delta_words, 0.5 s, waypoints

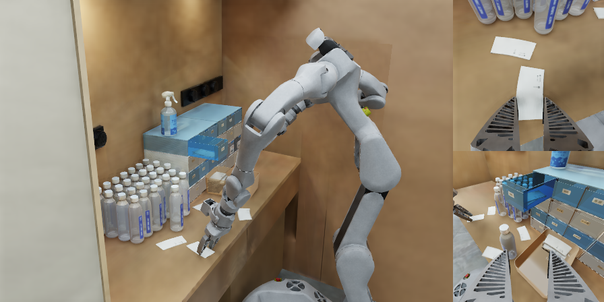R 148 729 2078, -71 65 -27, -35 0 94, 77. L -82 972 1549, -34 88 33, 70 1 71, 51. Camera 991, 0 34 94, 100 0 0

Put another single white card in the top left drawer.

R right 0 tipaway 0 close 1 L right 4 up 9 away 1 tipaway 0 close 4
